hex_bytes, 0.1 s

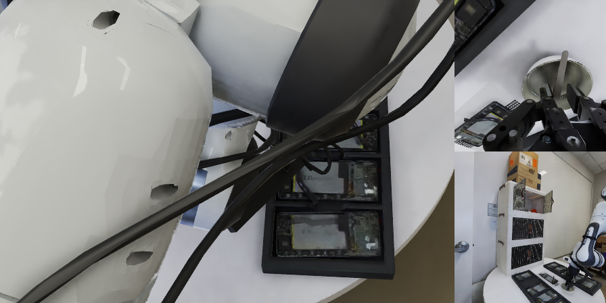R -137 838 483, -21 95 21, -71 0 -71, 26. Camera 864, -10 83 54, 99 12 0

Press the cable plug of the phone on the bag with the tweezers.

800800800800800800BD4
